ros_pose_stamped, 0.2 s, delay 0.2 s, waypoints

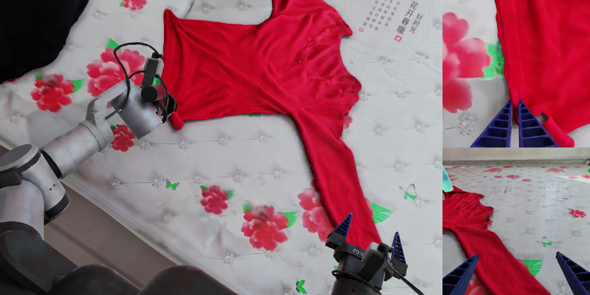R 445 -217 167, 95 14 -27, 14 -99 -1, 103. L 474 397 30, 46 20 -87, 38 -93 -1, 10. Camera 143 -14 1185, 25 16 -95, 54 -84 0
right_pose: {position: {x: 0.4449, y: -0.2170, z: 0.1672}, orientation: {x: -0.796, y: -0.054, z: -0.602, w: 0.048}}
right_gripper: {position: 0.1034}
left_pose: {position: {x: 0.4739, y: 0.3974, z: 0.0302}, orientation: {x: -0.948, y: -0.184, z: -0.253, w: 0.055}}
left_gripper: {position: 0.0101}

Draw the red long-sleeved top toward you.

left_pose: {position: {x: 0.4069, y: 0.3865, z: 0.0300}, orientation: {x: -0.942, y: -0.213, z: -0.251, w: 0.062}}
left_gripper: {position: 0.0000}
